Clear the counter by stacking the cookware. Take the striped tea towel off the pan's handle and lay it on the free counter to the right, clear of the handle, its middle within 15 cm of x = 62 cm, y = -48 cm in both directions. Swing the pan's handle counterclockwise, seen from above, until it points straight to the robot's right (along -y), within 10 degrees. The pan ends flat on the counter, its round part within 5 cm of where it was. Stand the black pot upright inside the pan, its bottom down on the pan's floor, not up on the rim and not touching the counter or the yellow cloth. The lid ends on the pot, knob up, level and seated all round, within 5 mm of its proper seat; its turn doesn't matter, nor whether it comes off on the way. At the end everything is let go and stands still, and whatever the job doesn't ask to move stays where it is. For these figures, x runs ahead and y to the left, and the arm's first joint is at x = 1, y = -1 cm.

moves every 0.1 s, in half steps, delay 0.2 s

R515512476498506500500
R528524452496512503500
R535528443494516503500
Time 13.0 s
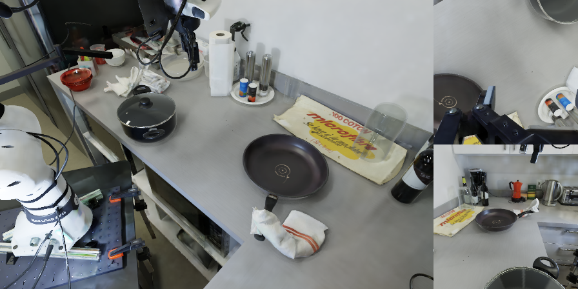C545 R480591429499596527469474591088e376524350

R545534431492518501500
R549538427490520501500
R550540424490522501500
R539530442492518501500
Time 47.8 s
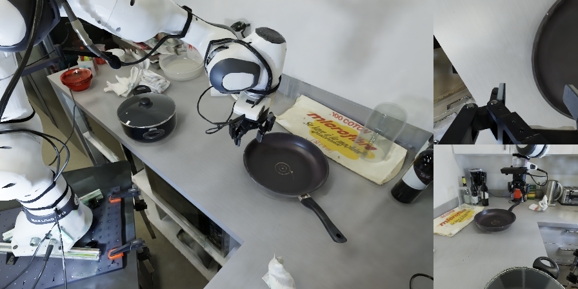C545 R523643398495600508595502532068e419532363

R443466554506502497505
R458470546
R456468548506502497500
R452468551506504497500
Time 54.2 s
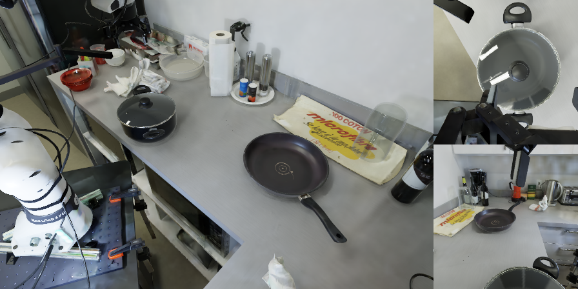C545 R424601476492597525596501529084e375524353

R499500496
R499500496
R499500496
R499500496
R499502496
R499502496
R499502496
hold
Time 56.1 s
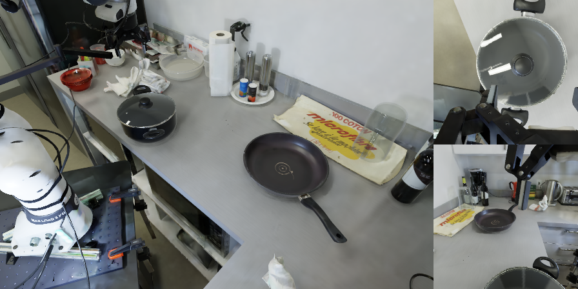C545 R423611473492598518589499546084e377524355

R508596517488444487500
R506592517488446487500
R502582518490450489500
R502570518493458491500
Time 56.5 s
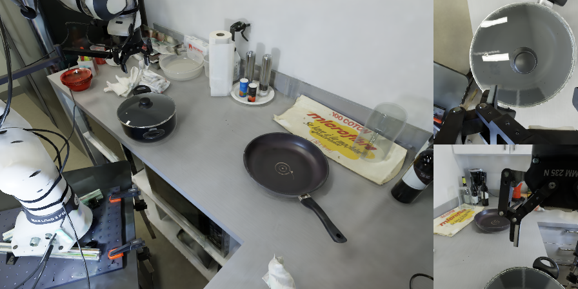C545 R424624473494599509575499567084e383524361

R500548518495468493500
R502540516497474494500
R502534516497476494500
R502532516497476494500
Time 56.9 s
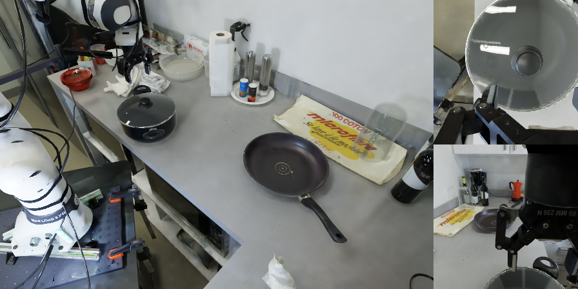C545 R424633473496600503562500578084e387525366

R502532516497478494500
R500532516499478494500
R500530516499480494500
R500530516499480494500
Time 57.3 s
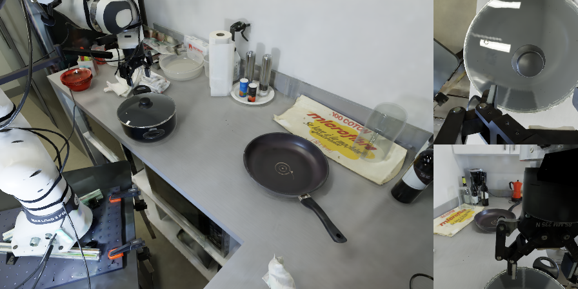C545 R424637473497600501556501583084e389525368

R500528514499482494500
R500522514499484496500
R500518514500488498500
R500514514500490498500
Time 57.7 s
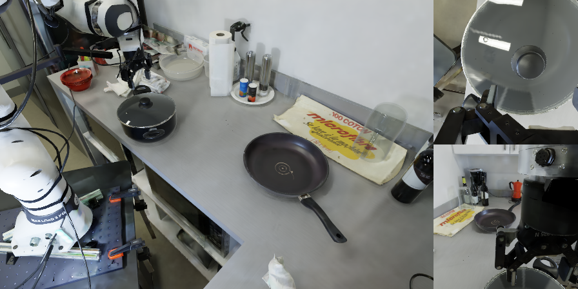C545 R425639473499600500552501586084e390525369

R500510514502490498500
R500510516501490496500
R500510516501490496500
R500510512500492498500
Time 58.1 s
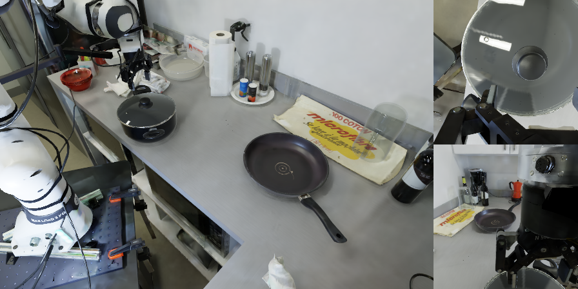C545 R424640473499600500550501586084e391525370

R501506510
R505502505
R505498505
R505496503
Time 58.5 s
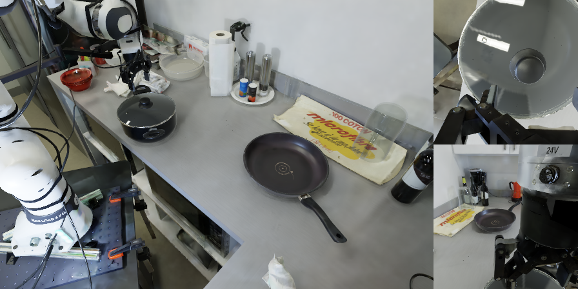C545 R424642474500600500547500588084e391526371

R500496502
hold
hold
hold
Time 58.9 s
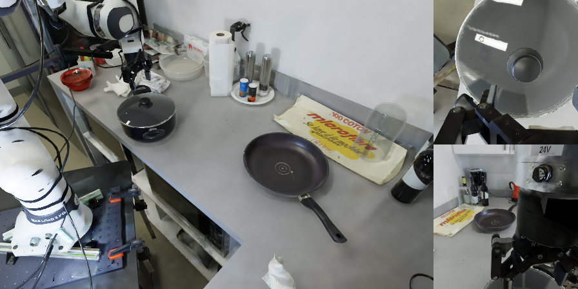C545 R425641475500600500547500588084e392526371

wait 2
R500524498
R497548496
R498566498
R498572498
R498566498
R498554500502506498495
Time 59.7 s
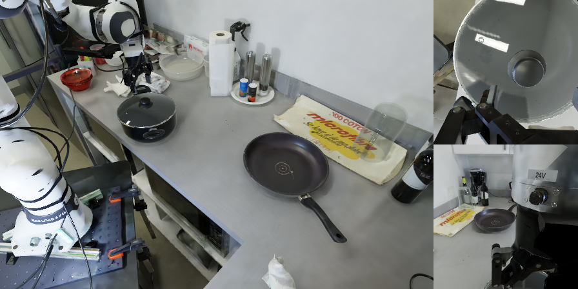C545 R424646475499600499545501589084e394527373

R498542500502506498495
R498534500504506497500
R498526498504506497500
R498524498504506497500
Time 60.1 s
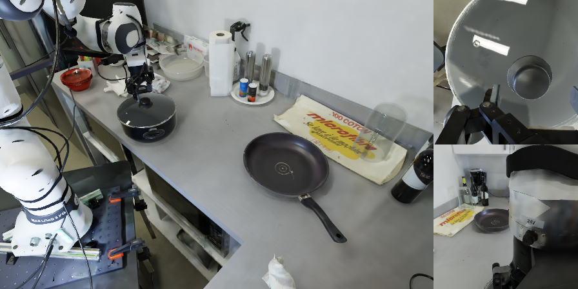C545 R425654475499600498545502589079e397528377

R497522496502506498500
R497518496502506498500
R498518498502506498500
R498518498504506497500
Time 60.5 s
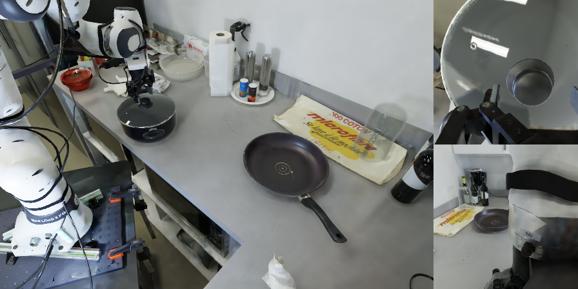C545 R425658475499600498545502589079e399529379

R498514498504504497500
R498512498504504497500
R497508496504504497500
R497504496502506498500
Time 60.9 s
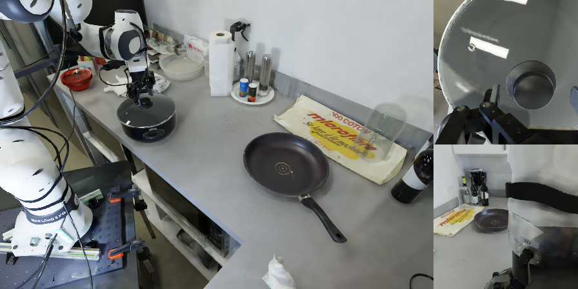C545 R425659475499600499545502589079e400529379

R497504496502506498500
R497504496502506498500
R497502496502504498460
R497502496502502498460
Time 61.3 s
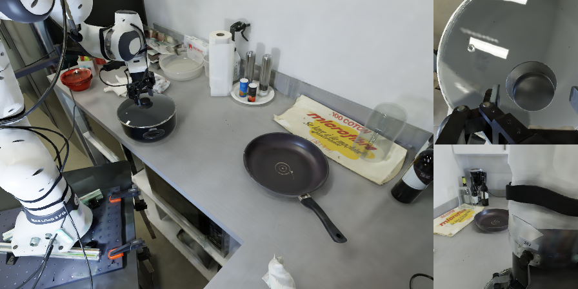C545 R424660475499600499546502589079e400530380

R500498498502502498460
R500496498502500498460
R502496498500500500460
R501494496500500500460
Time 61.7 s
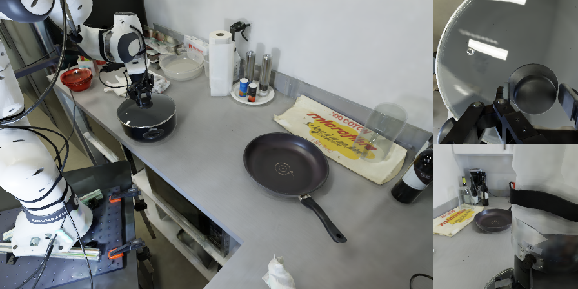C545 R424661475499600500547501588053e400530380

R502494498500500500460
R502494498500500500460
R502494498500500500460
R502494498
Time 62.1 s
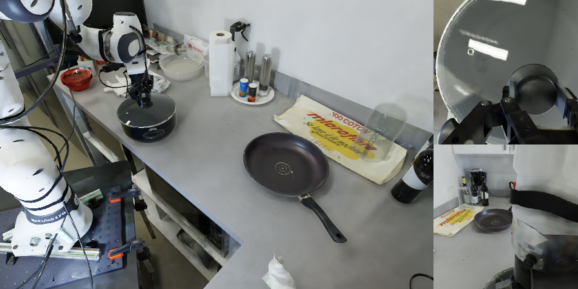C545 R424661475500600500547500588046e400530380

R502494498
R502494498
R500494498
R498494500
R498496502
R498496502
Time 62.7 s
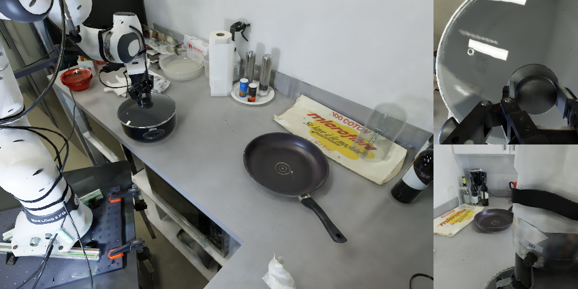C545 R424661475500600500547500588046e400529379

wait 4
R498472502
R498442502
R519424493
R539414487
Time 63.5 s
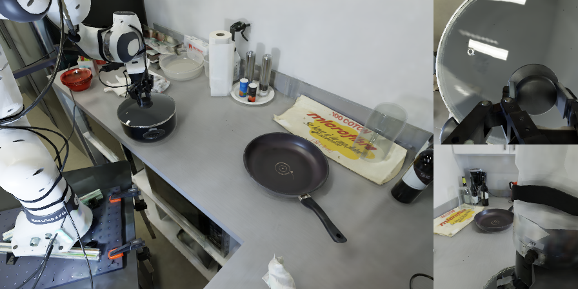C545 R424659475499600500548500588046e399529378

R565438475
R584464464
R596488461
R575504470
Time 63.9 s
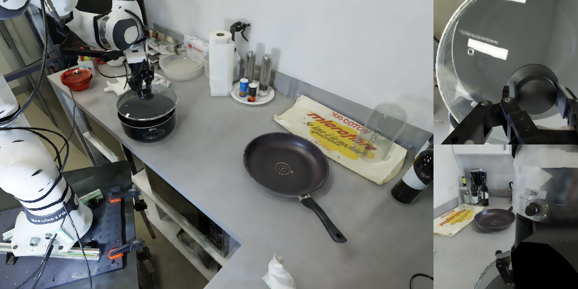C545 R427649473500600500547500588046e394527373

R573508470
R572508468
R580508465
R567508473
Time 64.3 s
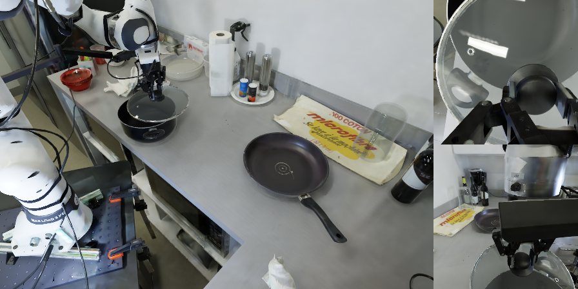C545 R441647467500600500548500588046e395526371

R571508472
R575508472
R585508470
R572508478
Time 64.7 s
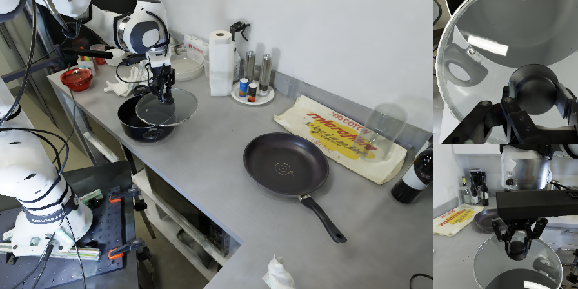C545 R451647462500600500548500588046e397526370

R578508479
R582510479
R593510475
R578512483
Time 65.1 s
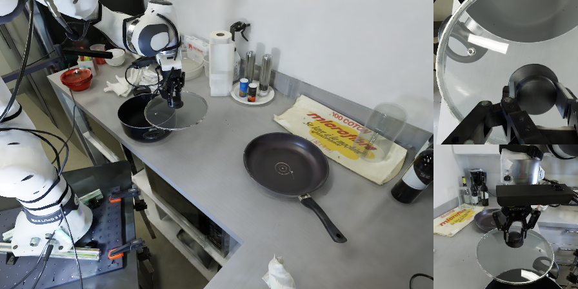C545 R461647456500600500548500588046e399526369

R582514481
R586514480
R592514475
R601514472
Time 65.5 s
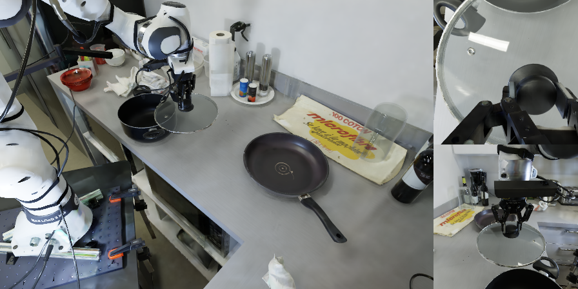C545 R470646452500600501548499588046e401527369

R605518468
R586518476
R571546484
R557572490
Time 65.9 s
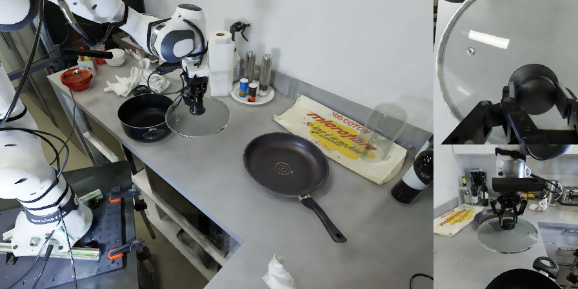C545 R483647446500600502548499588046e406528370

R544574496
R538590501
R533600504
R529594506
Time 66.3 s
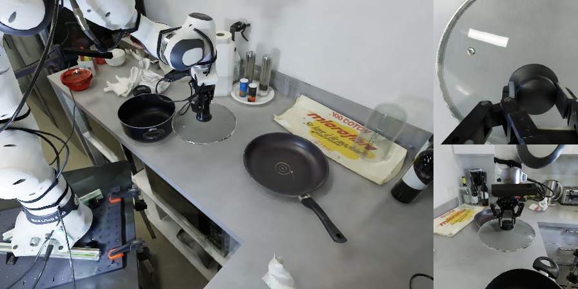C545 R487653444498600501548500588046e412530372

R525600505
R523600503
R521596503
R518572502
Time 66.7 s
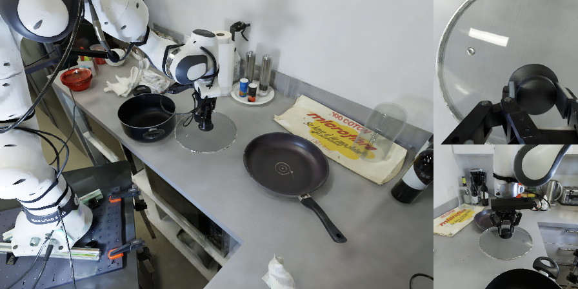C545 R489665444498600501547501588046e418534375

R517564504
R515554504497502494490
R515552506497502494490
R515550506497502494490
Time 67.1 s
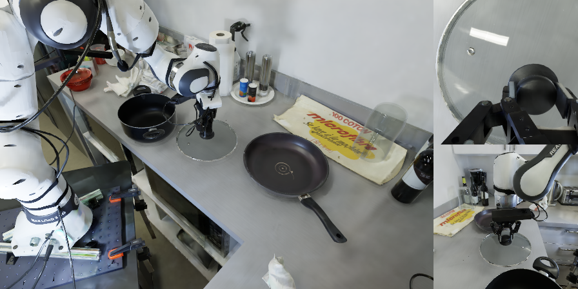C545 R489674443497600501547501589046e423537378

R513544506
R515540504
R515538504
R515538504
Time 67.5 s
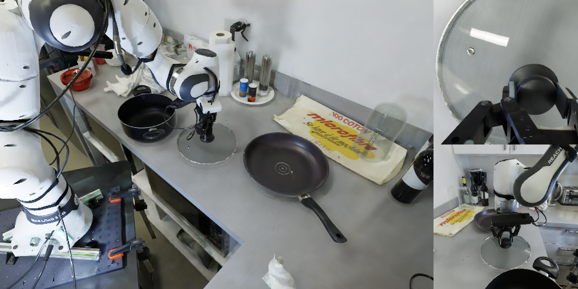C545 R489678443498600500547501589046e425539379

R515534506
R513534506
R513536506
R515532506
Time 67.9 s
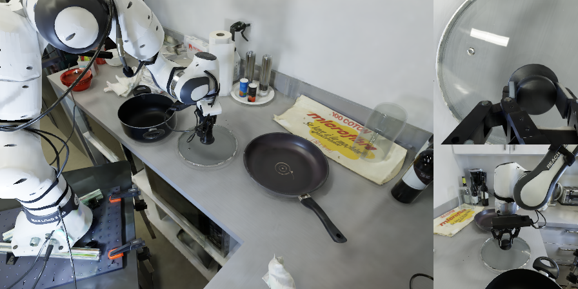C545 R490680443498600500547501588046e426540380

R515528506
R515524506
R515522506
R515520506
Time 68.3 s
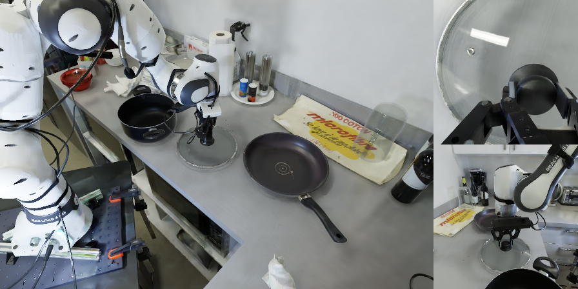C545 R489682443498600500547501588046e427541381

R511518507
R507514505500500498525
R505508503500500500525
R502502500500500500525
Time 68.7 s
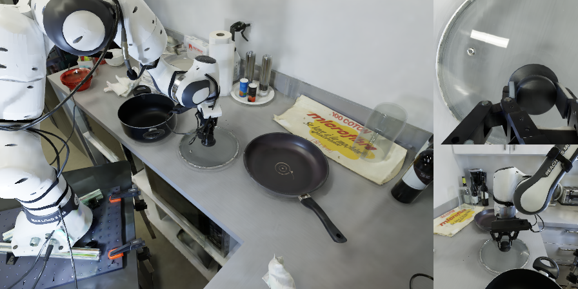C545 R491684444499600500547501588046e428542382

R500500498500500500518
R493504493498500502509
R491506491
R491506491
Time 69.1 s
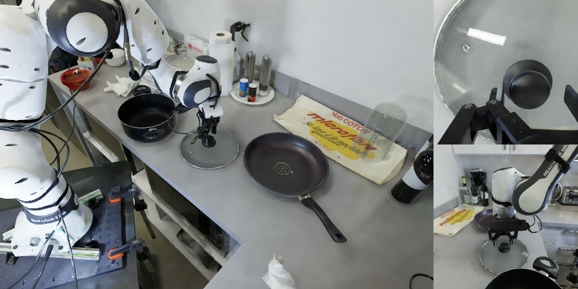C545 R492684445500600500547499588070e429543382

R491506491
R491504493
R493502495
R495500497
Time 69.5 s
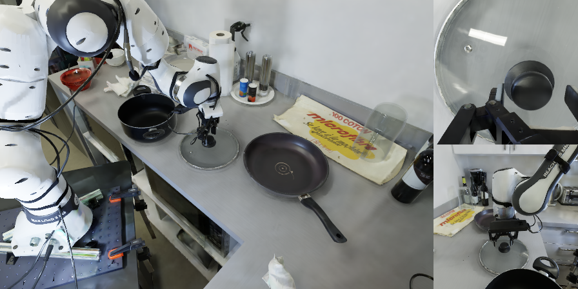C545 R492685445500600500547500588070e429543382

hold
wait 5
R500462500
R500426500
R480390503
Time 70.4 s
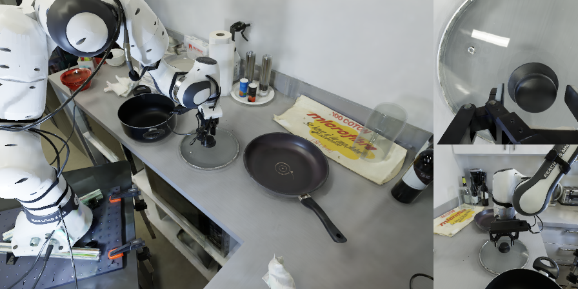C545 R491685444499600499547501588070e428542382

R458366506
R430380506
R411404502
R401430497
